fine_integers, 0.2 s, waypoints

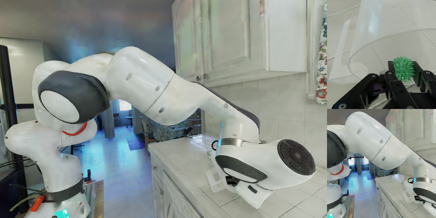R 614 -275 30, 39 63 -67, 85 -53 -1, 31. Camera 141 -602 388, 44 90 -7, 89 -44 -7
61371,-27491,3038,-22362,-12404,-9866,3083

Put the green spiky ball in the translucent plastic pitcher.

61816,-26176,2782,-22739,-12311,-9655,23
